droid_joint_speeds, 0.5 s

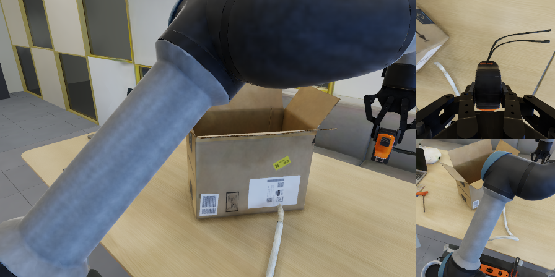R joints -195 -43 39 -74 -93 -25, 753 -77 294, -22 0 -98, 19 -98 -4, 32. Camera 42 -190 538, 66 64 -39, 69 -72 0

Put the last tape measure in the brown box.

[0.25, -0.43, 0.37, 0.05, -0.03, -0.49, 1.00]
